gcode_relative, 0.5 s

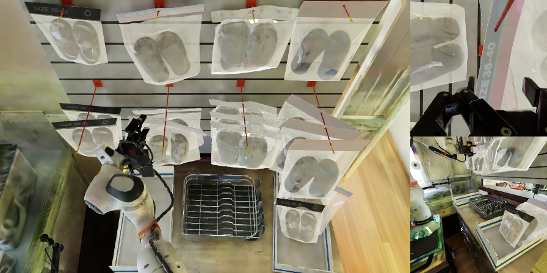R 662 231 657, 95 -31 0, 0 0 -100, 64. Camera -16 2 1504, 59 2 -80, 3 -100 0

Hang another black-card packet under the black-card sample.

G91 G1 X-56.3 Y0.8 Z-15.6 A0.1 B-0.1 C-2.9 S64.0
